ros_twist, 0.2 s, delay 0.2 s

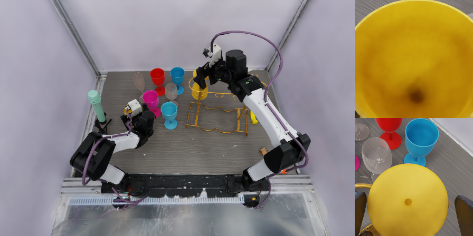R 410 -86 354, 70 63 -34, 69 -72 10, 87. L 344 264 111, 80 54 -26, 55 -83 -1, 86. Camera -162 11 973, 49 2 -87, -1 -100 -3

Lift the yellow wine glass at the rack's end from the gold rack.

right_twist: {linear: {x: 0.001, y: -0.002, z: 0.000}, angular: {x: 0.00, y: 0.00, z: 0.00}}
right_gripper: {position: 0.087}
left_twist: {linear: {x: 0.000, y: 0.000, z: -0.002}, angular: {x: 0.01, y: 0.01, z: 0.00}}
left_gripper: {position: 0.087}
